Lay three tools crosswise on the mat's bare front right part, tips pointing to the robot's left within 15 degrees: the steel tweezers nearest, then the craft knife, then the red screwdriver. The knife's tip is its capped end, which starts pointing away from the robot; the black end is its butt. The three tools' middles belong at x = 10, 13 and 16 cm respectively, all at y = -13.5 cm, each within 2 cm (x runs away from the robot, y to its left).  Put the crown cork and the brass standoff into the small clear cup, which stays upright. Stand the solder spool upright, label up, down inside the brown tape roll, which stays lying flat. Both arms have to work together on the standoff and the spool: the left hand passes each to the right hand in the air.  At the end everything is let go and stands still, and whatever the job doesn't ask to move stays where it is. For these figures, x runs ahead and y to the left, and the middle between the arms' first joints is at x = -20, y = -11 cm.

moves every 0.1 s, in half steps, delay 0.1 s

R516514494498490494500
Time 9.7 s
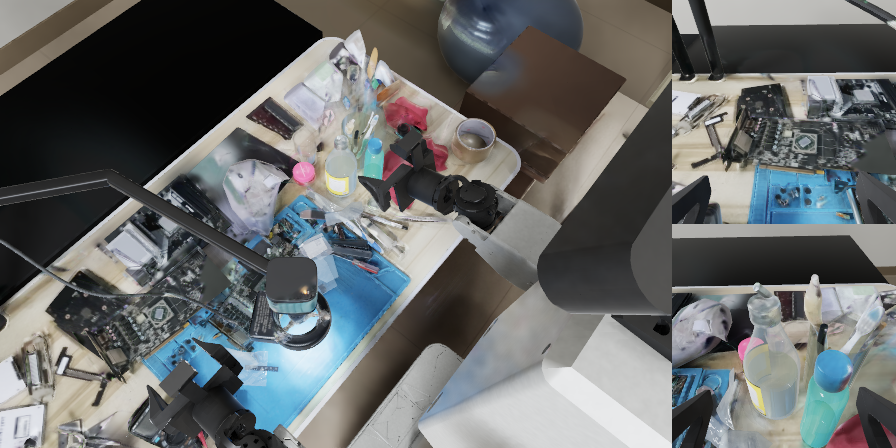C565 R519698376431536563567501574089e635688267 L437695284428533562565500576089e561689183

R536530487495480488500
R559546486493472480460
R575556482493470474460
R575558477493464474460
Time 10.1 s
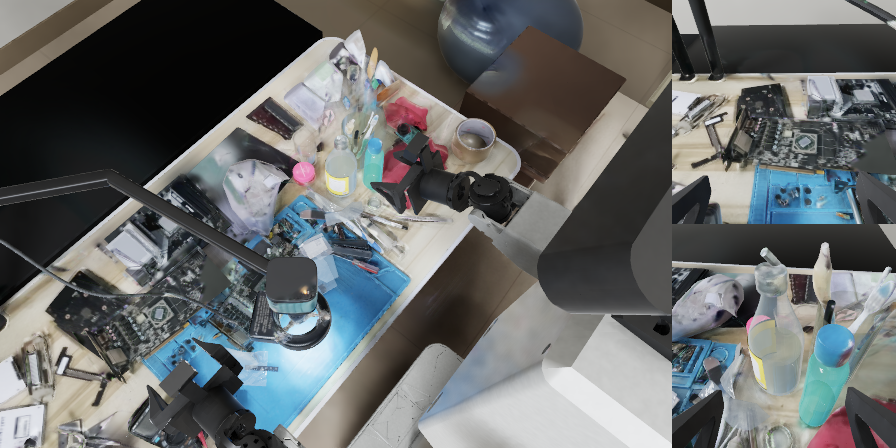C565 R524703374425543550555499583065e644686273 L437695284428533562565500576089e561689183

R577558475492462475478
R582562479490462474494
R585566482491460471500
R578560483492464473500
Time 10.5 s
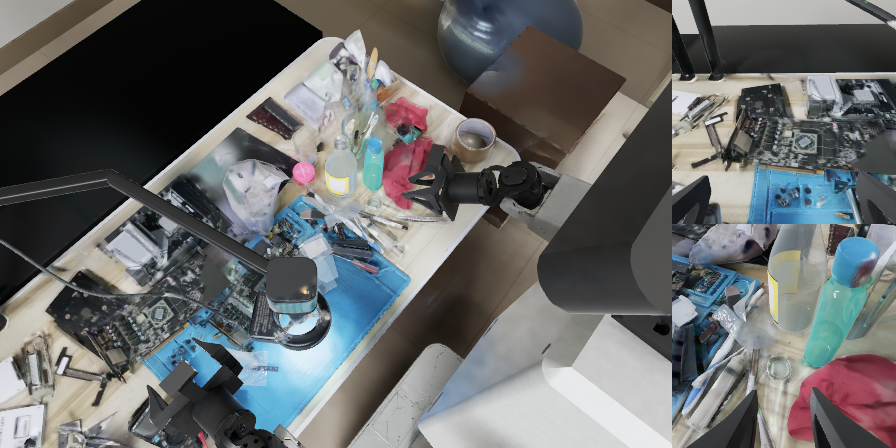C565 R537712369422556528532497595033e663677286 L437695284428533562565500576089e561689183

R573554484492466475500e569444573
R560546490496474480500
R547542490497480484500
R525534489498486491500
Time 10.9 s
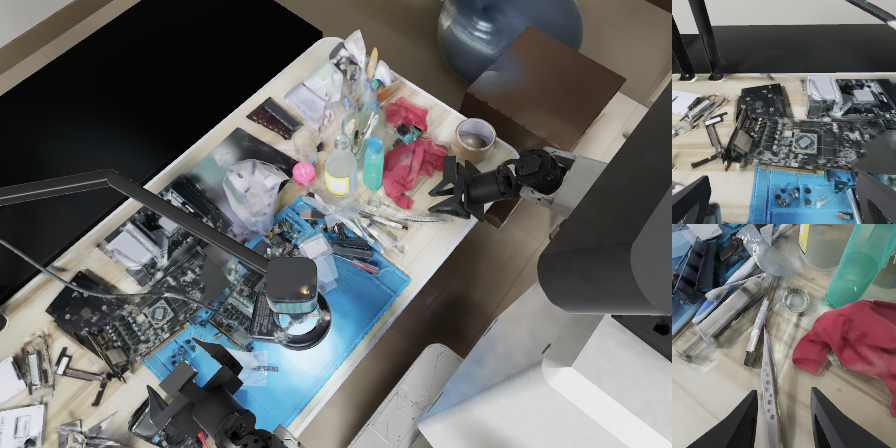C565 R548721367427567509511499599033e674668298 L437695284428533562565500576089e561689183

R515534490498492494500
R506530492
R502526493
R499518496
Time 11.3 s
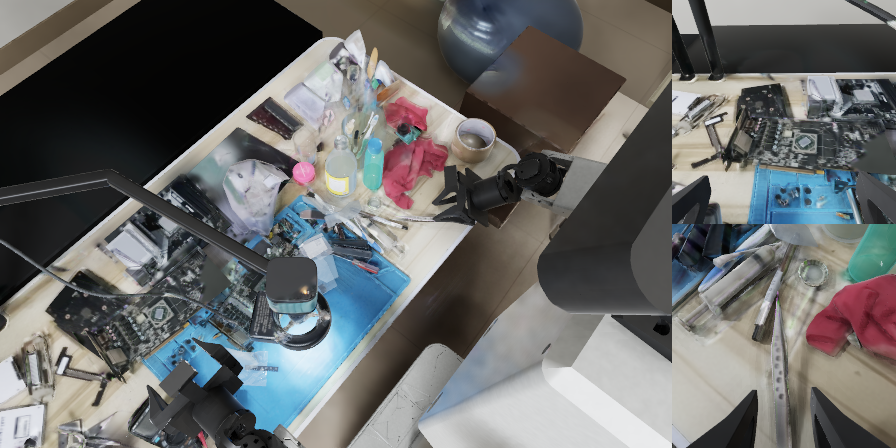C565 R550727364429570504505500600033e676666301 L437695284428533562565500576089e561689183

R499512498e490512485
R500506500e491510487
hold
R503502500
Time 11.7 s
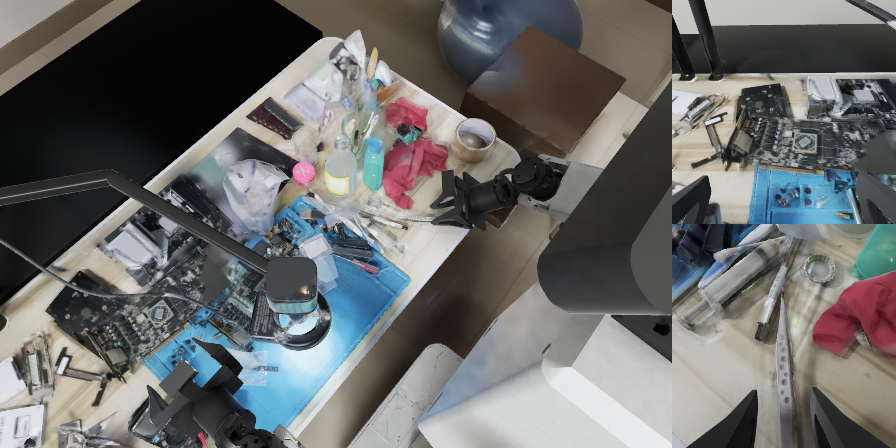C565 R550729364429570504505500600033e675668300 L437695284428533562565500576089e561689183

R504502502
R504502502
R504502502
R503502500
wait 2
R498508501502498499500
R494516502502496499500
R491520502
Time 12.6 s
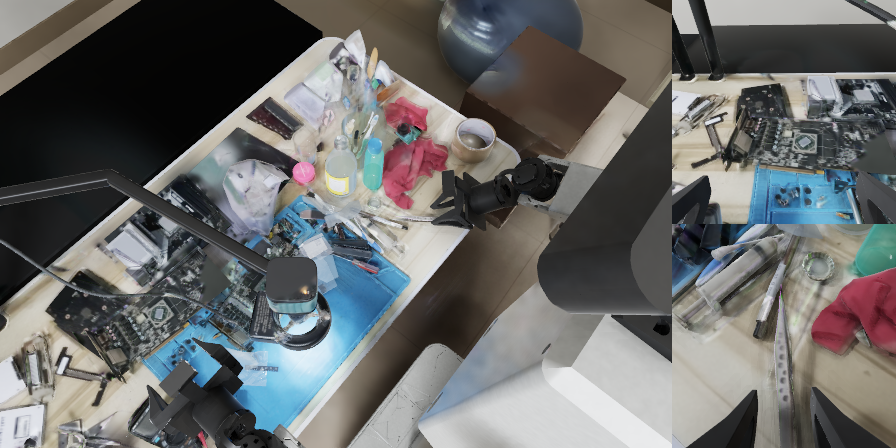C565 R550730364429570504505500600033e674668300 L437695284428533562565500576089e561689183

R489516502500496500500
R489514502
R490518501500494500500
R491514502
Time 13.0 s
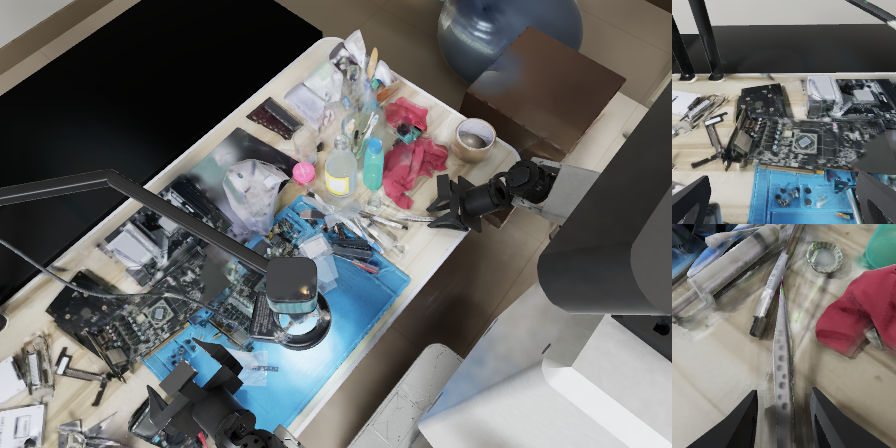C565 R549734364429571502503500600033e673669302 L437695284428533562565500576089e561689183

R493510504
R496508501500500500468
R500500500500500500468
R500500500500500500482
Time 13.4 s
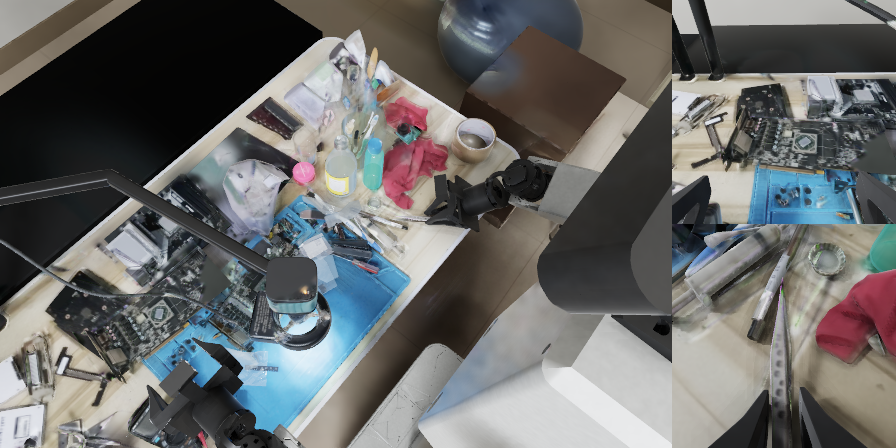C565 R548734364429570501501500600015e672670303 L437695284428533562565500576089e561689183

R501502502500500500490
R500502500500500500490
R500502500500500500490
R499478496
R498454494500498500490
R474446464500482500490
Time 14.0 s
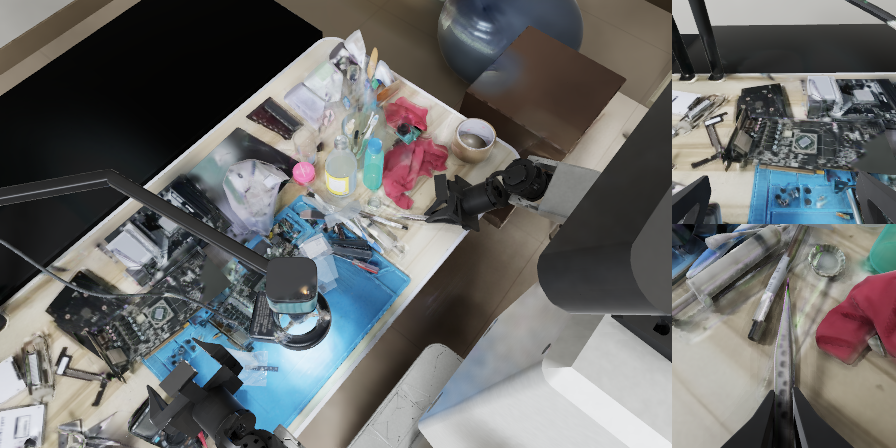C565 R547732365429570501501500600011e673670304 L437695284428533562565500576089e561689183

R458460431500468500490
R439472399499456498490
R428466399501452502490
R421470397503448503490
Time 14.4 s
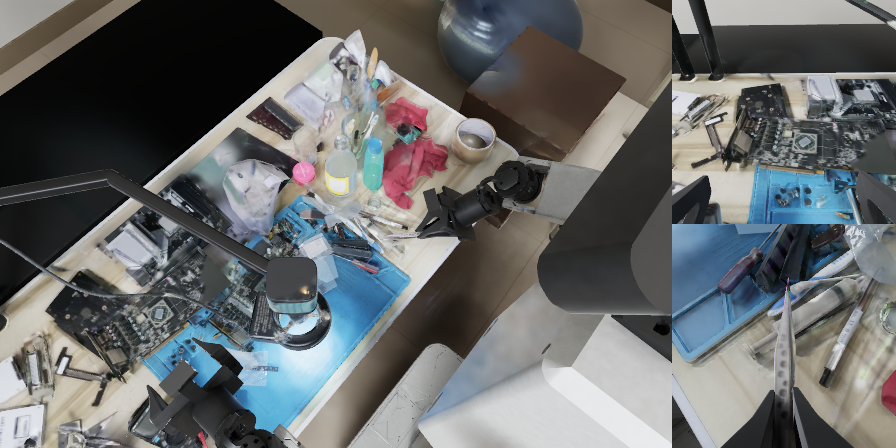C565 R540726349431571484479502598011e673668311 L437695284428533562565500576089e561689183

R427478413504452502490
R448486447504468502490
R452496454503472503490
R464502465504478502490
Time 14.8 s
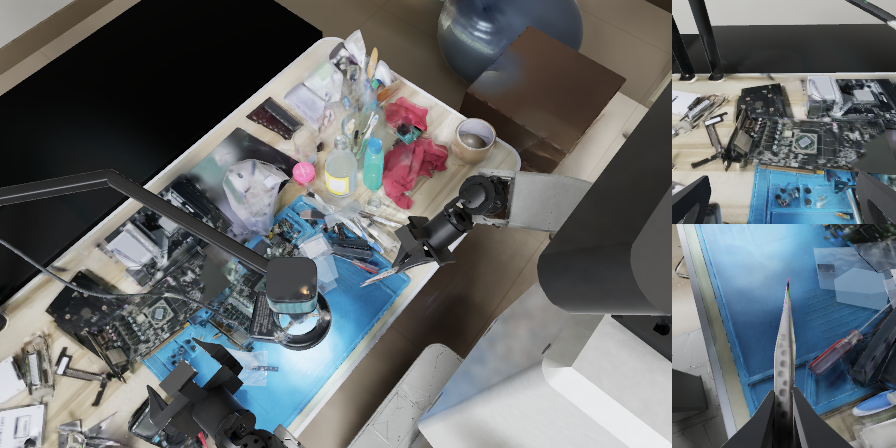C565 R528723332438571466452501588011e666671324 L437695284428533562565500576089e561689183

R457510439500472500490
R461502462503478503490
R455504452500474503490
R452508451501474502490
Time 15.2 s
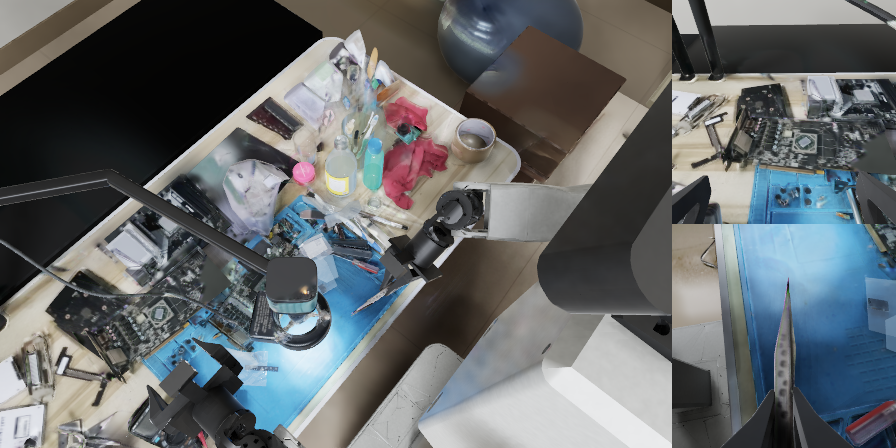C565 R522726321446571456437501578011e658674329 L437695284428533562565500576089e561689183

R458512449500474500490
R458504465501482504490
R473512484501490504490
R484520490500494503490
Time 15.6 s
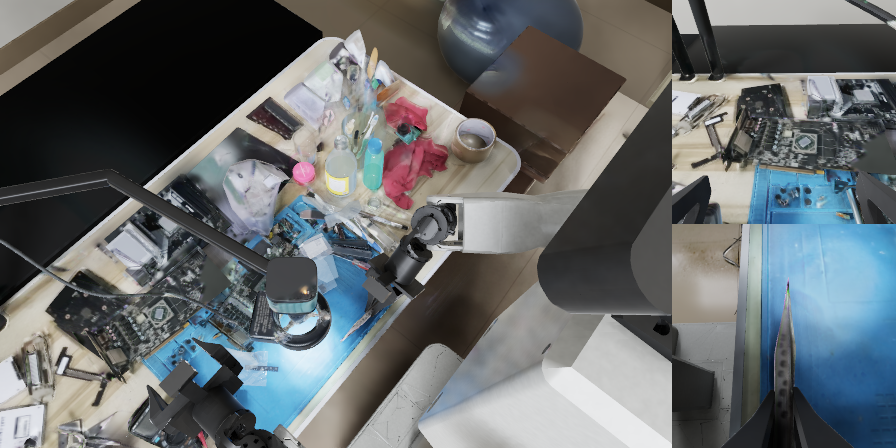C565 R516728312452571448427500568011e649679332 L437695284428533562565500576089e561689183

R495524494
R498520494
R498514494
R499508496
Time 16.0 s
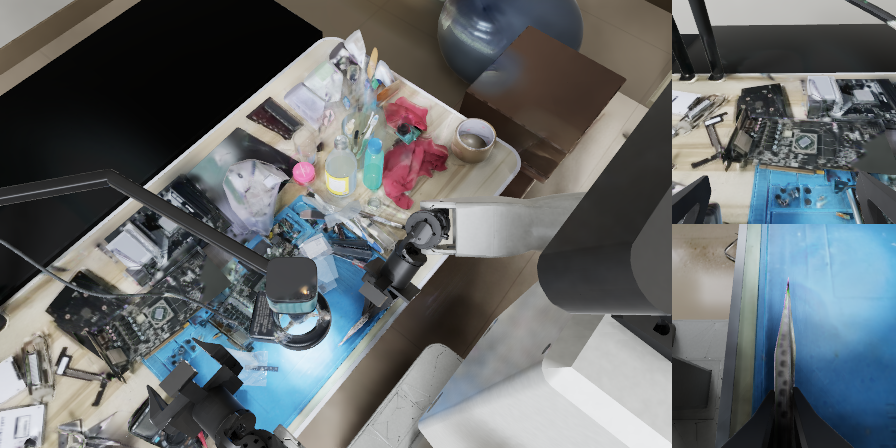C565 R515733312453571447425500566011e647680331 L437695284428533562565500576089e561689183

R499504496500500500514
R499502496500500500511
R499502496500500500509
hold
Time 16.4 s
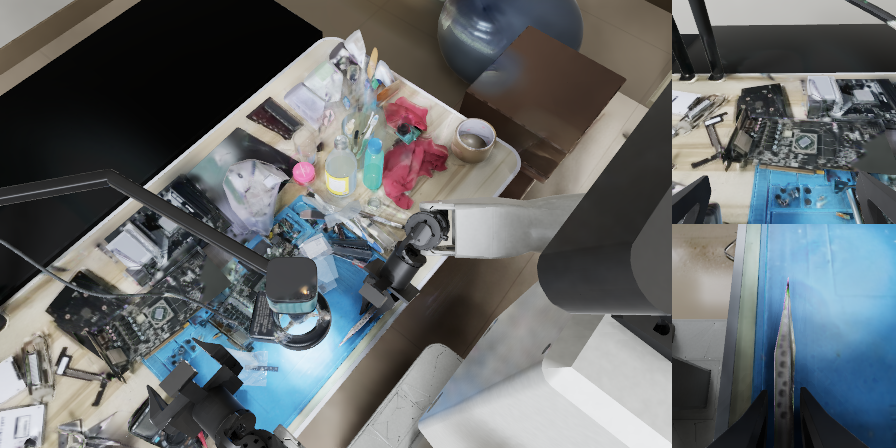C565 R515734312453571447425500566020e647680331 L437695284428533562565500576089e561689183

hold
hold
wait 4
R504478505
R508456509
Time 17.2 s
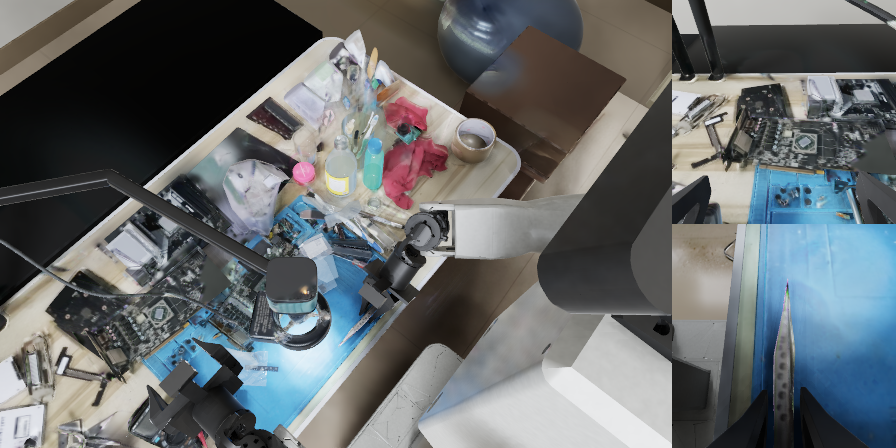C565 R514734311453571447425499566020e647680331 L437695284428533562565500576089e561689183

R510450521500516500500
R510458533502530499500
R518478530500544497509
R521484518496552495509
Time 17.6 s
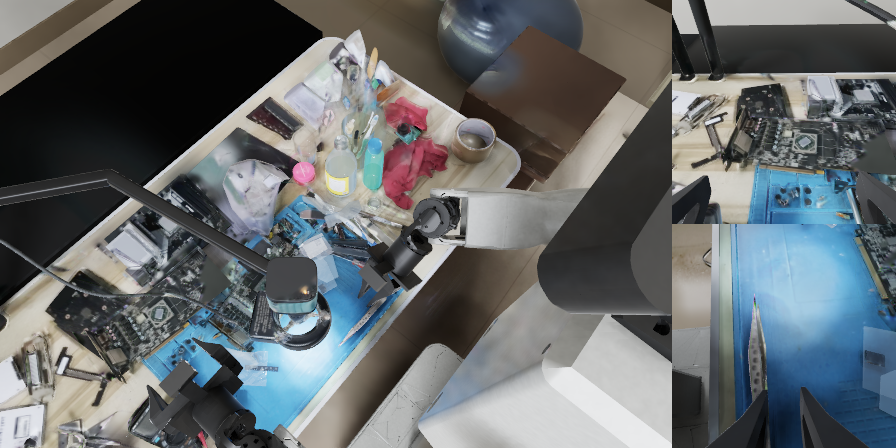C565 R514724317446571456435498576021e651679328 L437695284428533562565500576089e561689183

R520486525496560495506
R517486520495560497500
R516492521496558498500
R515494524496558498500
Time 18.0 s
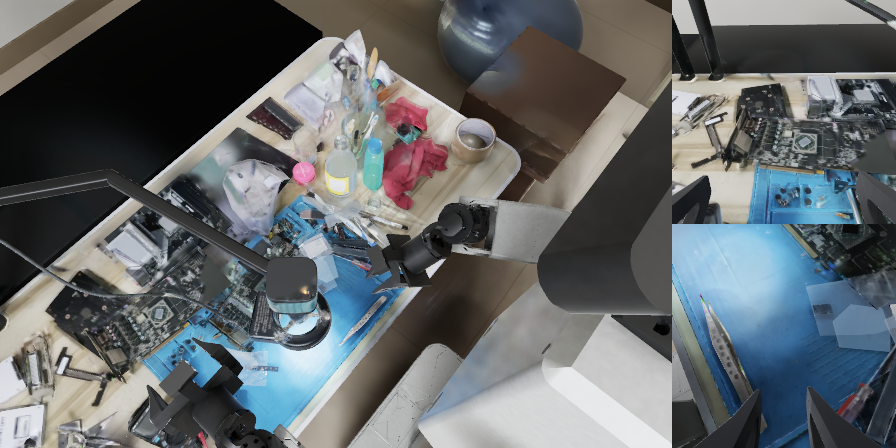C565 R517722325434573481471498596028e658680310 L437695284428533562565500576089e561689183

R517498528497560497500
R515500532497562497500
R515504532497556500500e459508350
R515504532497554500500e449506356
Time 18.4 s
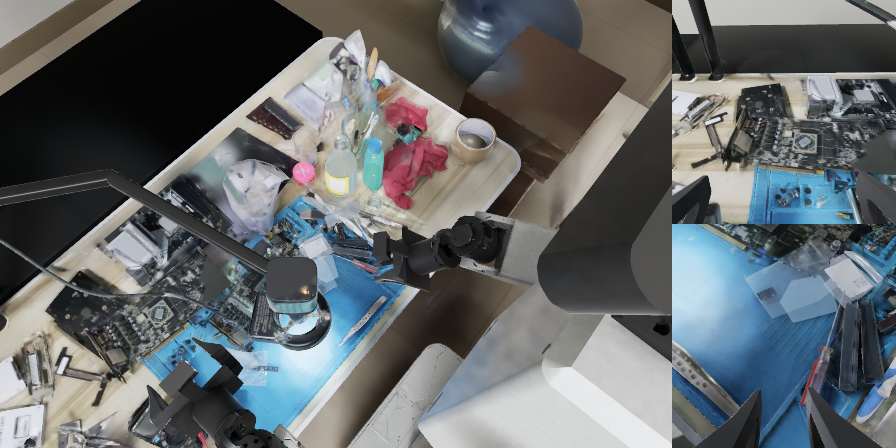C565 R519722331432574505506499600028e656682287 L437695284428533562565500576089e561689183

R512508529499546498500e449502377
R510510521499538498500e450500397
R502512511497526500500e457500426
R498516504497516500500
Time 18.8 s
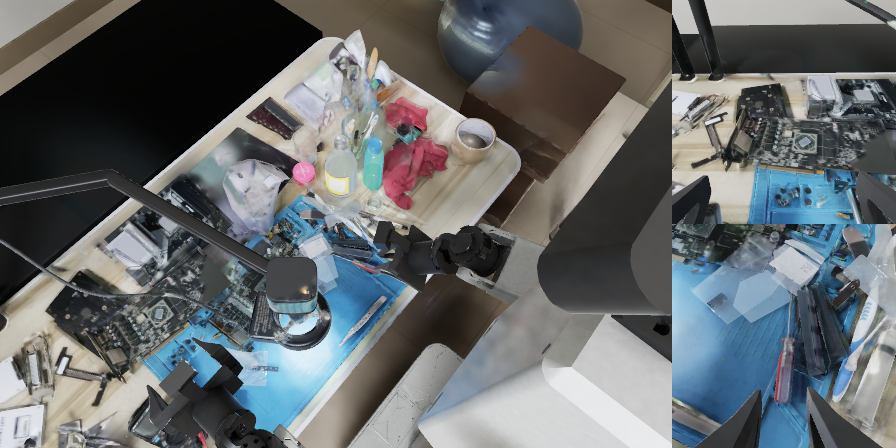C565 R520723335436573522532499595028e648683268 L437695284428533562565500576089e561689183

R496520501499508498500
R495520504
R494514502
R494508502
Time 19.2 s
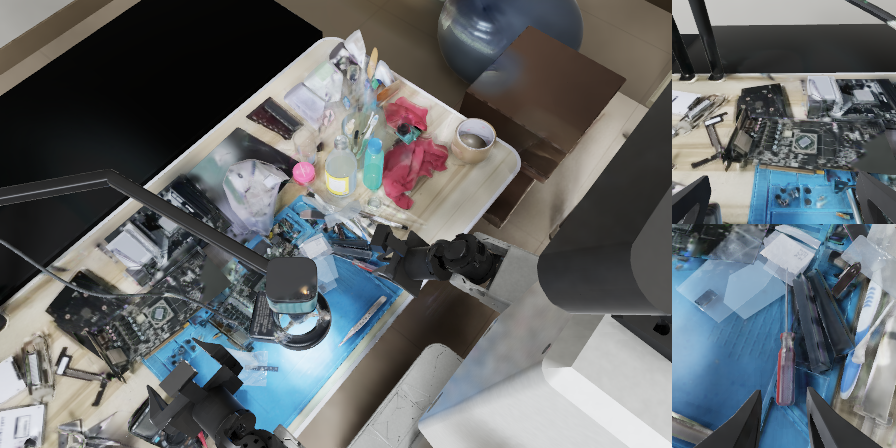C565 R520726335438575524536501593028e644683262 L437695284428533562565500576089e561689183

R497502505
R500498506
R500498506e495500494
R500498506e495500494
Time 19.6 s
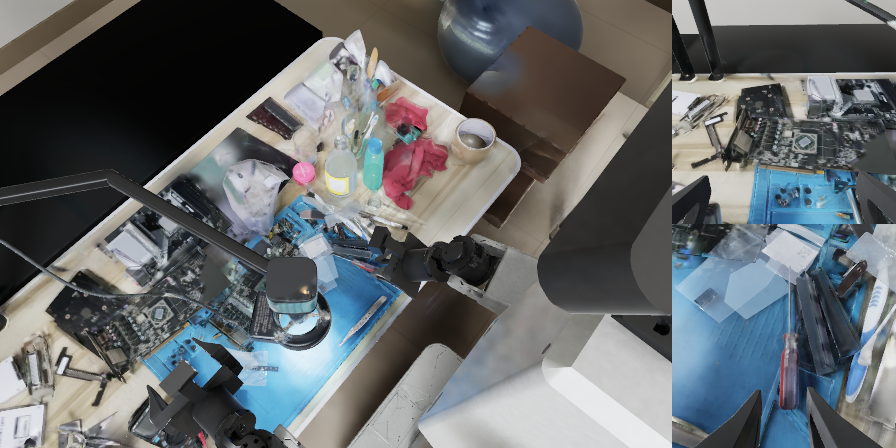C565 R519728335438575524536501593028e643683262 L437695284428533562565500576089e561689183

hold
R501500504
R501500504
hold
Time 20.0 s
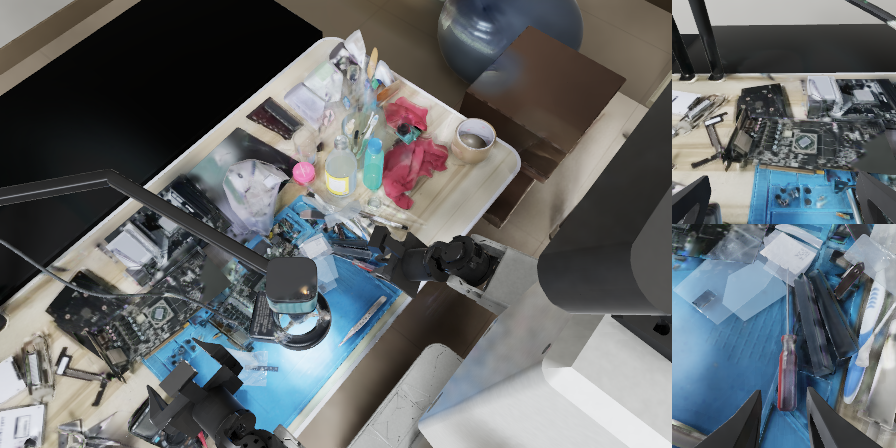C565 R519727335438575525537500593028e643683261 L437695284428533562565500576089e561689183

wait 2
R500506503
R498512504
R497518505
R494516505
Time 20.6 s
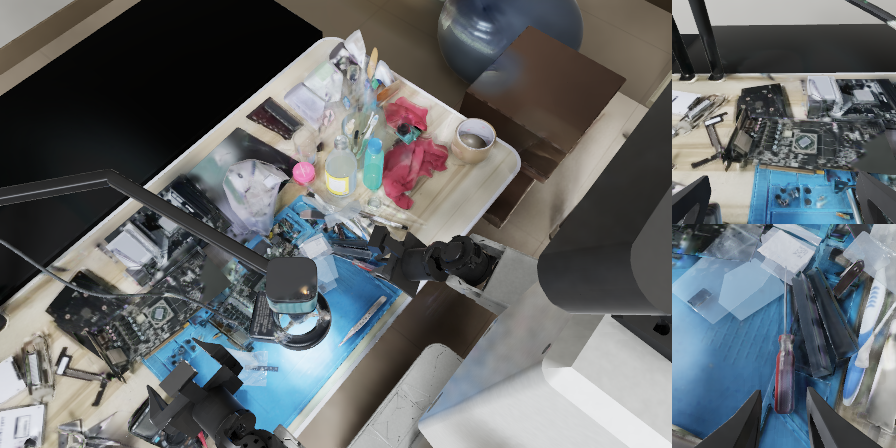C565 R519729336438575525537500593028e642684261 L437695284428533562565500576089e561689183

R494516505501502502500
R495516504e489502491
R497514500
R497510500
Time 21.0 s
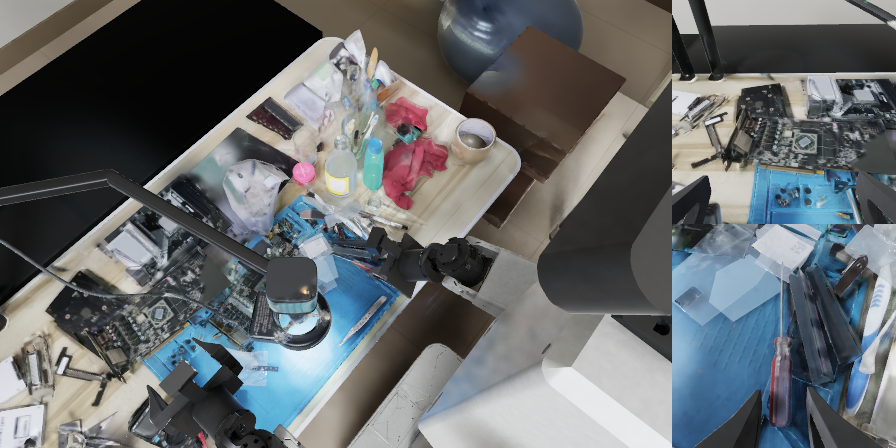C565 R518732337437574525537499593028e641684261 L437695284428533562565500576089e561689183

R498504501500500500472
R498502501500500500472
R500500500500500500485
R500500500500500500487
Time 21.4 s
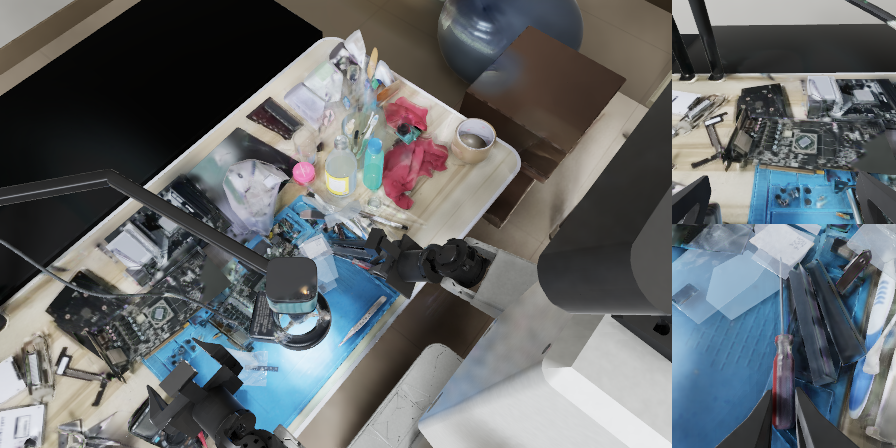C565 R518733337438574525537500593014e641684261 L437695284428533562565500576089e561689183

R500500500500500500487
R500500500500500500487
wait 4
R520496493
R539492484
R537480484
R524474482497496497490
R501474489495482497490
